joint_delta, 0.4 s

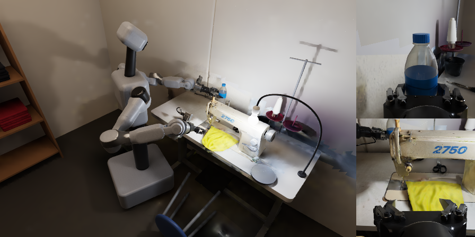R joints -131 52 110 123 51 -34 -52, 303 -441 930, 77 32 -56, 38 -92 -1, 88. L joints 4 -72 33 -84 -61 23 -17, 699 -154 911, 74 -62 -26, -64 -77 0, 63. Camera -320 -1334 1834, 36 71 -61, 89 -46 0

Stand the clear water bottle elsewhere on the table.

L489505531509486474496459
